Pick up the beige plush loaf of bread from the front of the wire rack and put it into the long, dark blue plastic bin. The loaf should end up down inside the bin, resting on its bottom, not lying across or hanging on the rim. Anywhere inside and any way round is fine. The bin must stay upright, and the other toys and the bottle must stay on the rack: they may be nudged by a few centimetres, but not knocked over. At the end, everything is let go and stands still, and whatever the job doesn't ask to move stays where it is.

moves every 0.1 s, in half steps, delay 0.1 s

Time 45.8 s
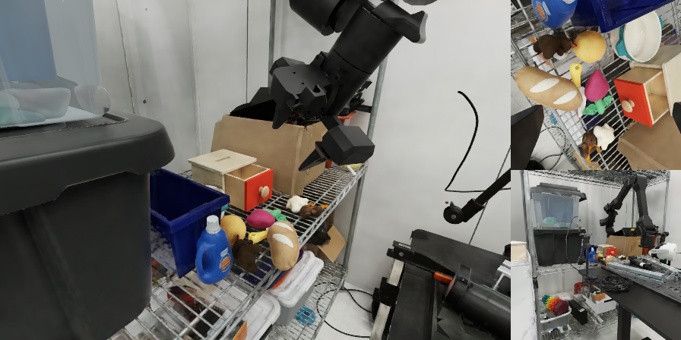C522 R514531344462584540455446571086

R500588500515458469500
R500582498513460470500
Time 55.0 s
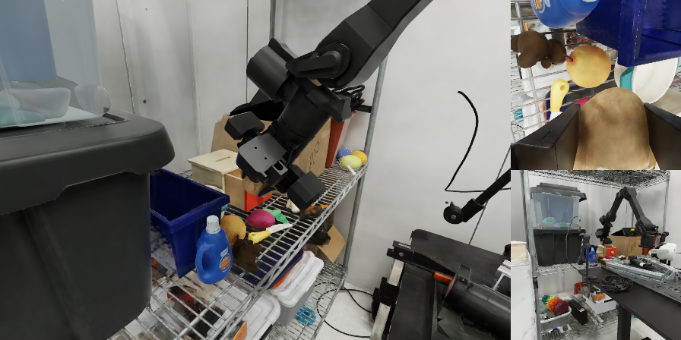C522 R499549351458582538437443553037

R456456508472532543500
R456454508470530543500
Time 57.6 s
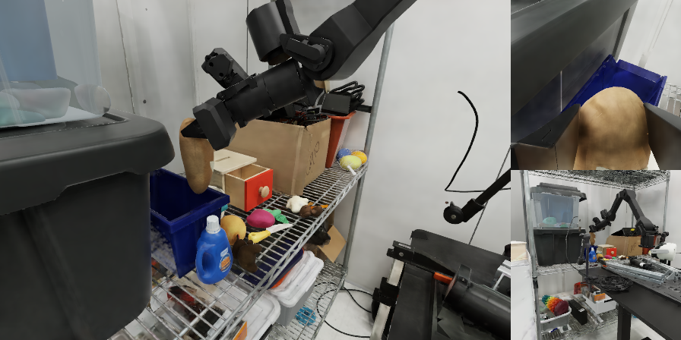C522 R472525352412543520517489598037

R494528498500500508500
R494528500
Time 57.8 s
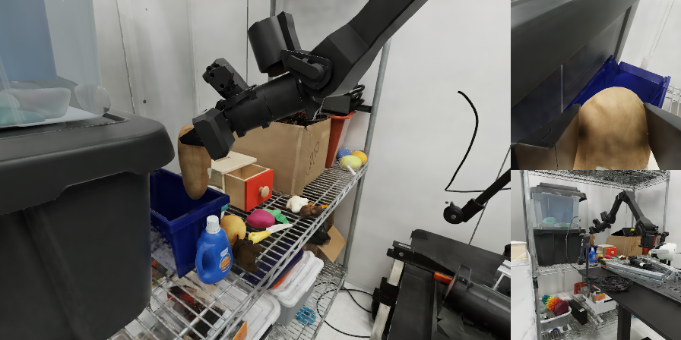C522 R472528352411540520518490598037

R492530500502498502500
R492528500
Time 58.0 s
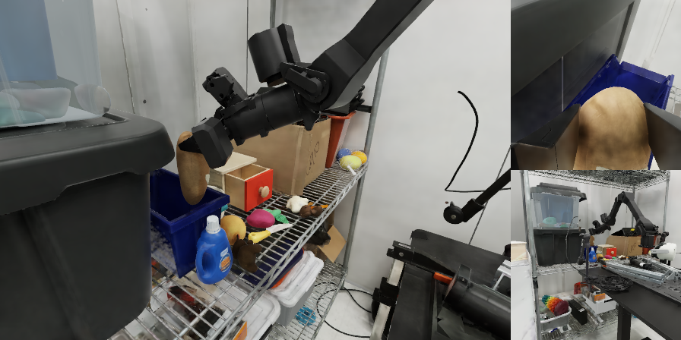C522 R471531352410539520518490598037

R492528500504498502500
R492528500
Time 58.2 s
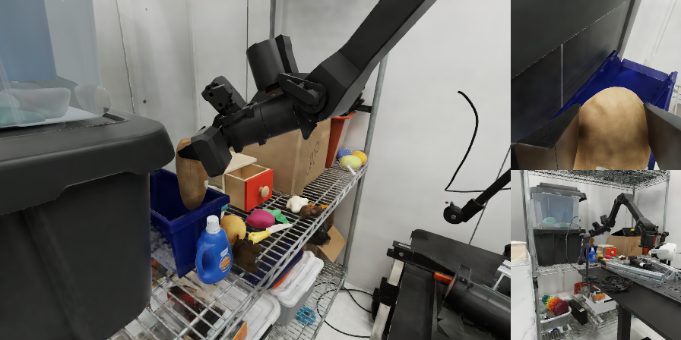C522 R470534352410538520517490598037

R492526502502498500500
R490526502502498498500
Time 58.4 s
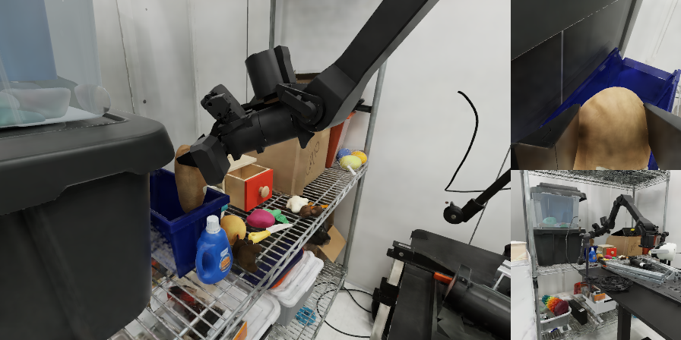C522 R470537352409538519517489598037

R488526500502498496500
R486528499500498494500
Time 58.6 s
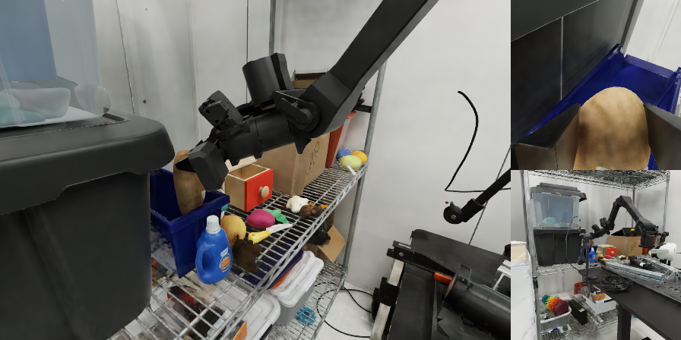C522 R469539352410538519516489598037

R486526501498498494500
R484524501496498492500
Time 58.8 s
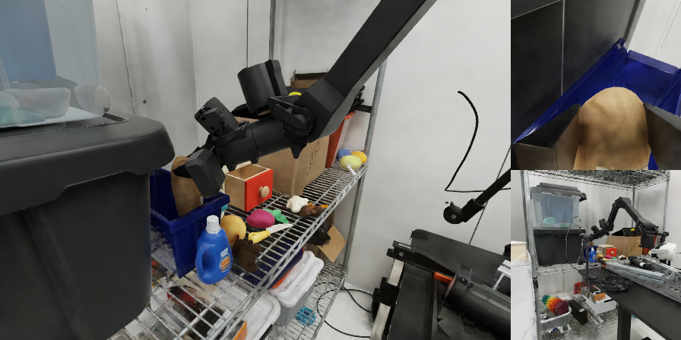C522 R467542352410540518515488598037

R484524501496498490500
R482522503495500486500
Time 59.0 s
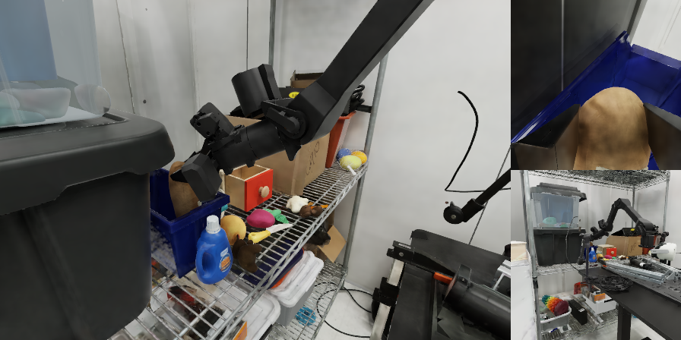C522 R466544352411543517514489598037

R484522505495500484500
R492516506496500488500
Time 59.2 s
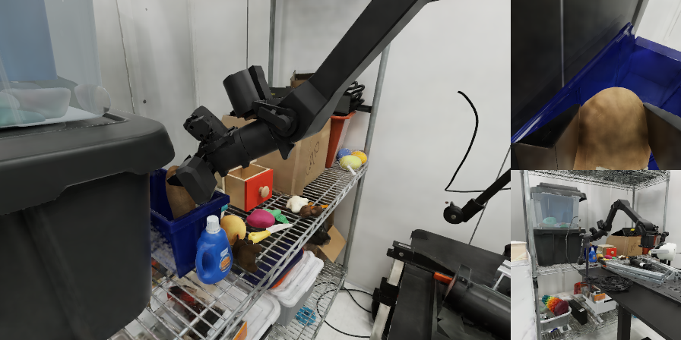C522 R464547352414548516513491599037

R492516504496500488500
R492518504495502484500
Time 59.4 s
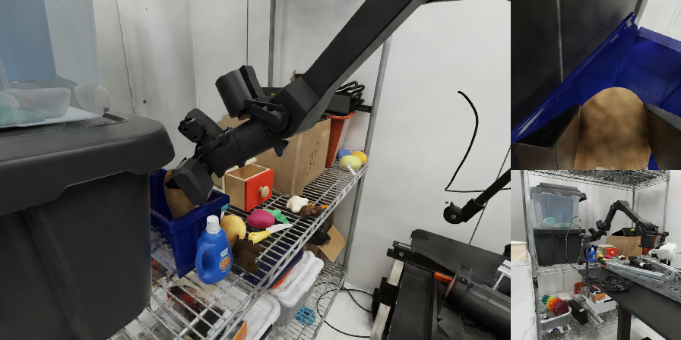C522 R463548352416552515512491599037

R492516504495502484500
R494514504495500486500
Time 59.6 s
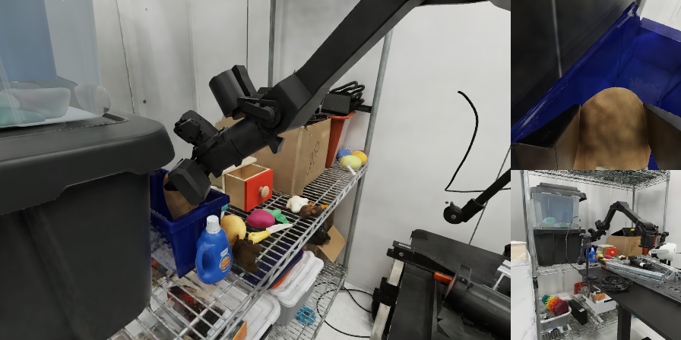C522 R462550353419557514512493599037

R494516504496500488500
R494516504496500490500
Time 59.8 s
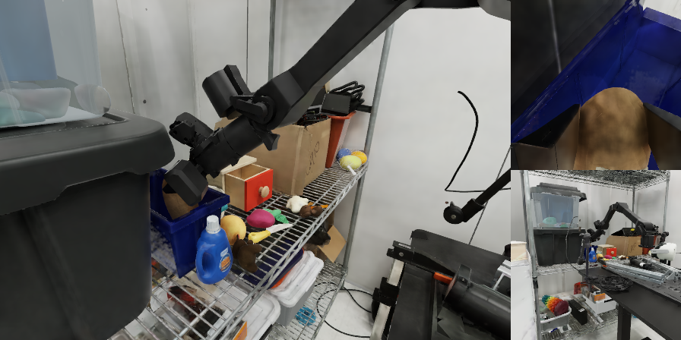C522 R462551353422561513512494599037

R496512504496500492500
R496510504498500492500
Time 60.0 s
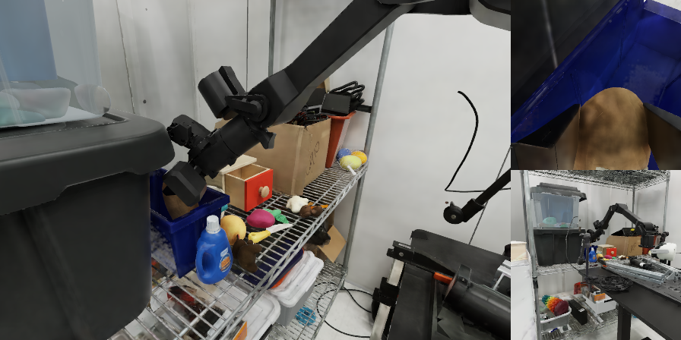C522 R461553354424563513512495599037

R496510502498500494500
R498512502
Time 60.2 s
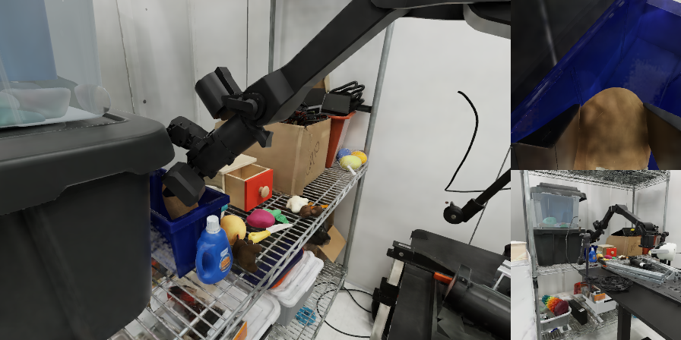C522 R461554354425565512512495599037

R498512502498500496500
R498510502498500494500
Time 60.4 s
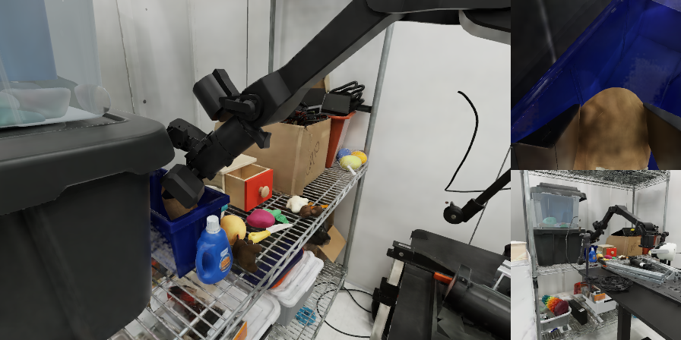C522 R461555354426566511511496599037

R498506502
R498510500500500496500
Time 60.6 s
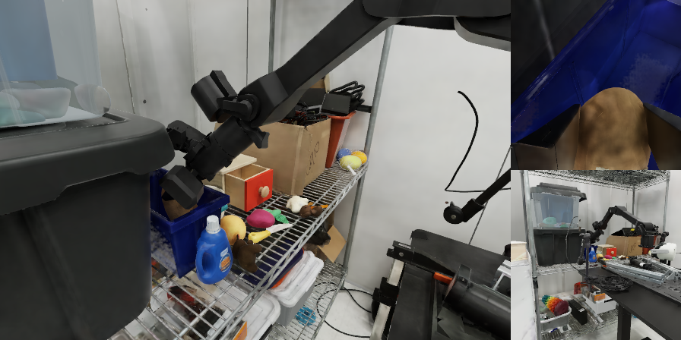C522 R461556354427568511511496599037

R498510502500500496500
R496510500500498494500
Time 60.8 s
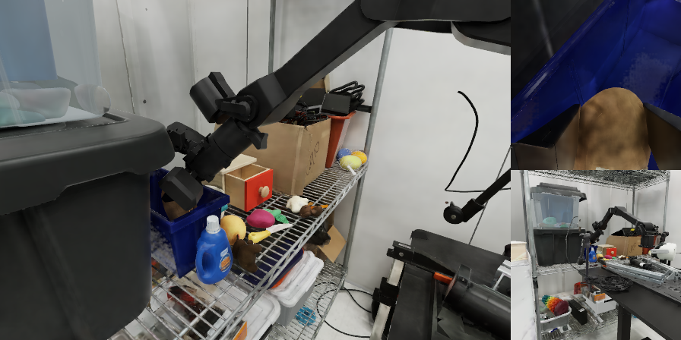C522 R460557354428569511511496599037

R496510500
R496510500500500496500
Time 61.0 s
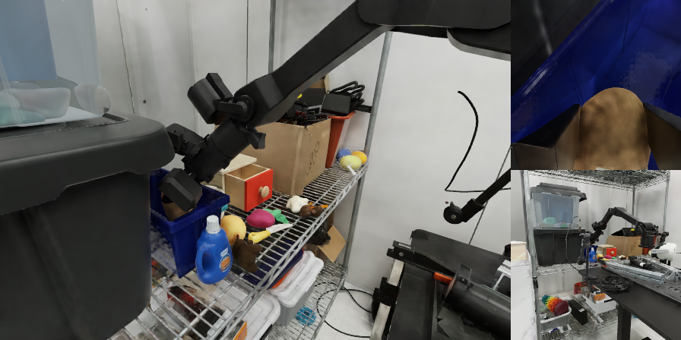C522 R460557354429570511511496599037

R498510500500500496500
R498506500
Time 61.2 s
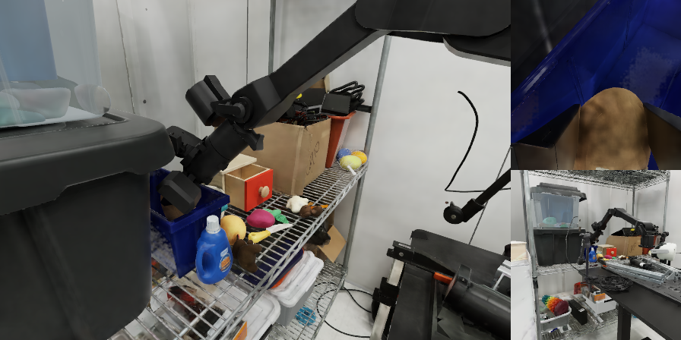C522 R460559354430571510510496599037

hold
hold
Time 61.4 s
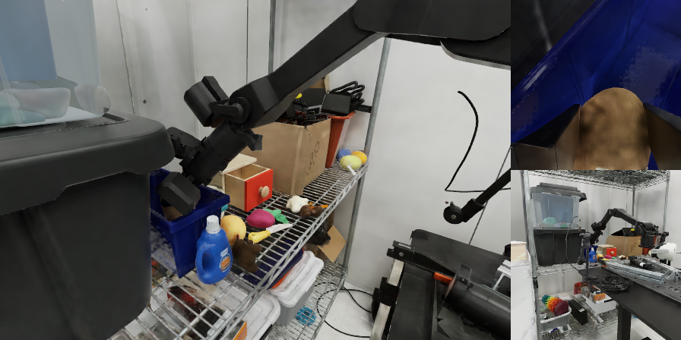C522 R460559354431571510510496599037

hold
hold
R500500502500500500520
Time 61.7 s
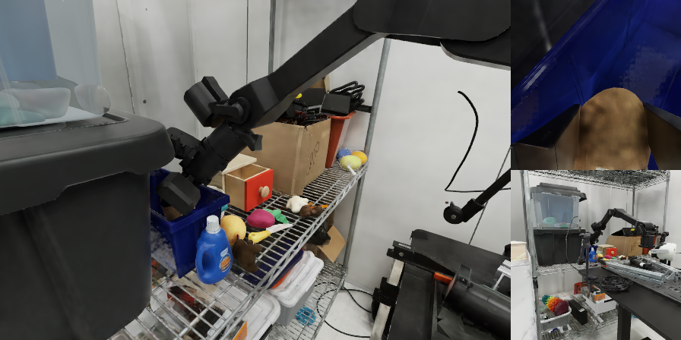C522 R460559354431571510510496599037

R502500502500500498520
R500500500500500500513
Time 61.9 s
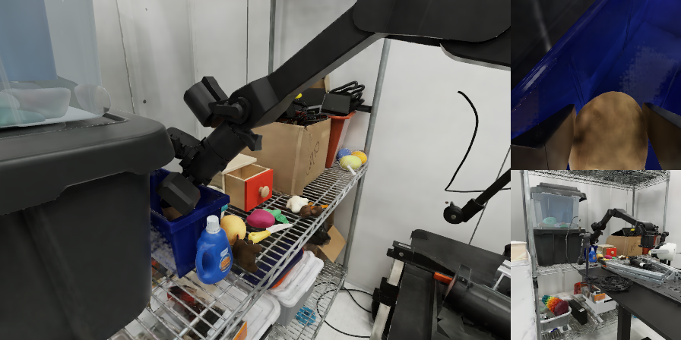C522 R460559354431571510510496599052

hold
hold
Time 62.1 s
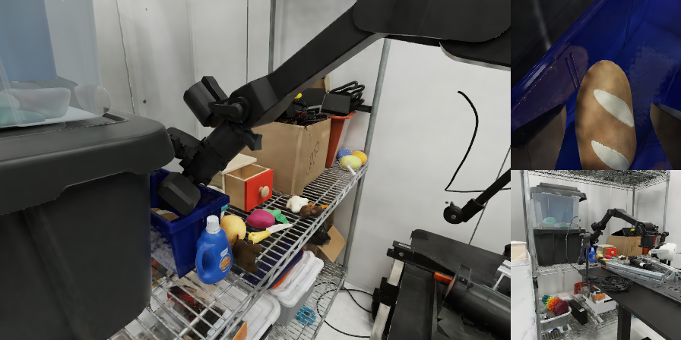C522 R460559354431571510510495599056

hold
hold
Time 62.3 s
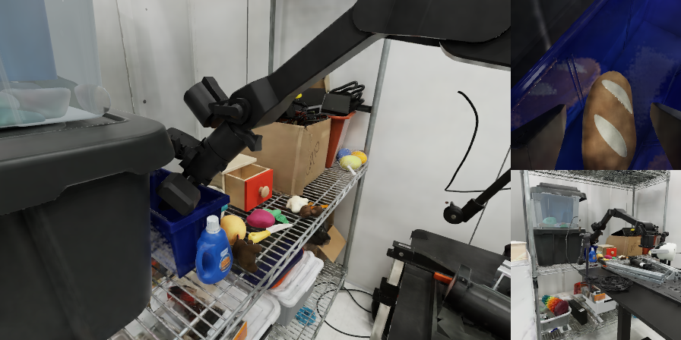C522 R460559354431571510510495599056

R508492500
R518486501
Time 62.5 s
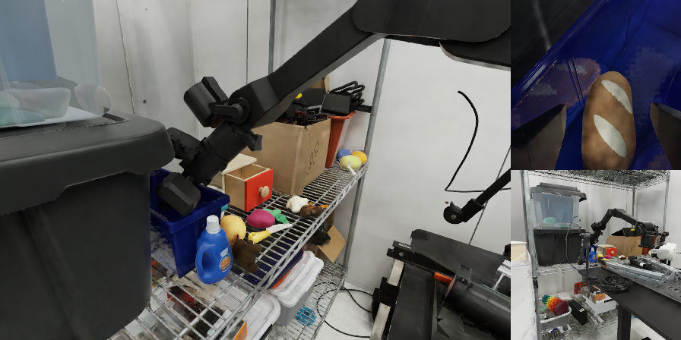C522 R460559354431571510510495599056

R524482503502502500500
R524482507
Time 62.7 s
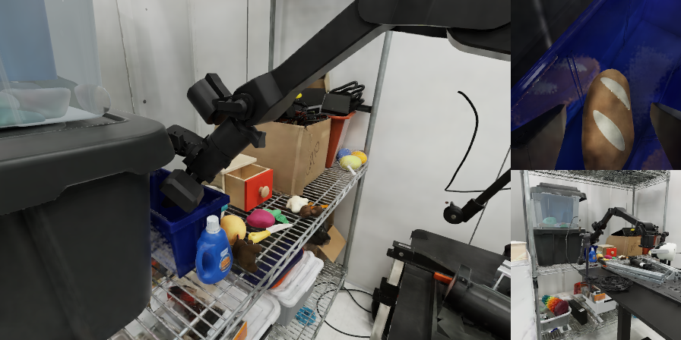C522 R462557354431571511511495599056

R524484505
R524482505502502500500
